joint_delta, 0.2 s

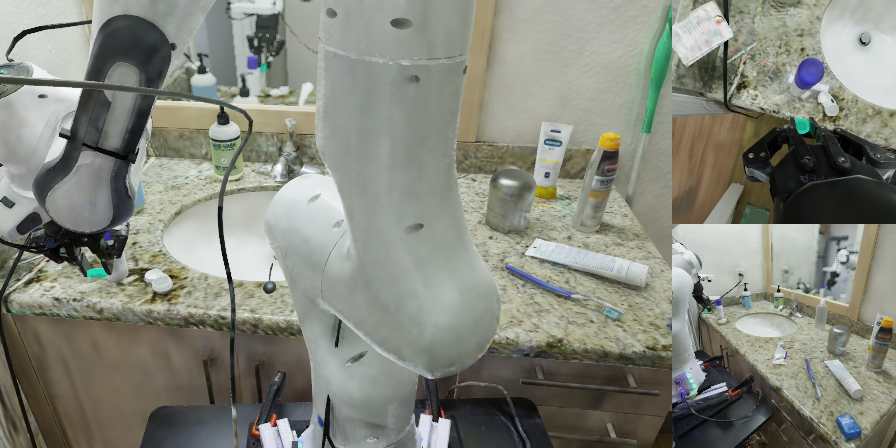R joints 126 -4 -71 -148 -41 152 -97, 291 389 76, 33 3 -95, 11 -99 1, 30. Camera -402 46 577, 85 -3 -53, -3 -100 0

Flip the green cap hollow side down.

R513432447517653412389471
